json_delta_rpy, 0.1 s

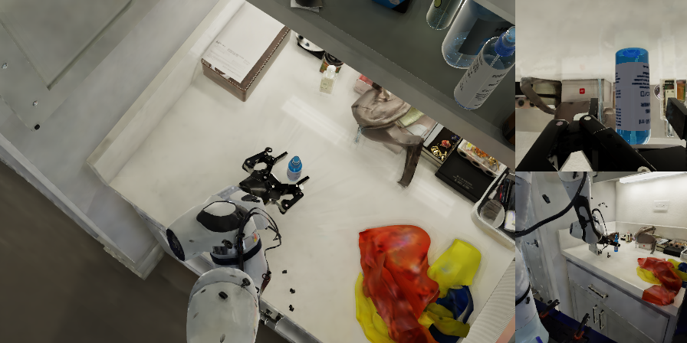R 683 -43 56, 76 -49 -42, 54 84 0, 67. Camera 225 -103 1539, 27 9 -96, 30 -95 0

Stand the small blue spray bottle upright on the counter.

{"arm": {"position": {"x": -13.8, "y": 8.8, "z": 9.2}, "rotation": {"roll": -0.1, "pitch": 0.0, "yaw": 0.2}, "grip": 1.00}}
